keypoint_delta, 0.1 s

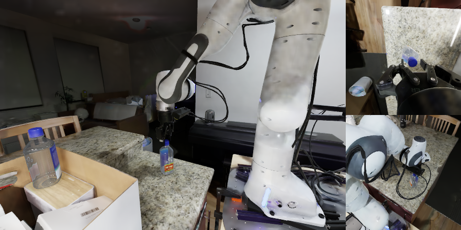R -40 306 661, -1 100 0, -44 -1 -90, 60. Camera 478, 0 24 97, 100 2 0

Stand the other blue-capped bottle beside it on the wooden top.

R504501497499500502499500502
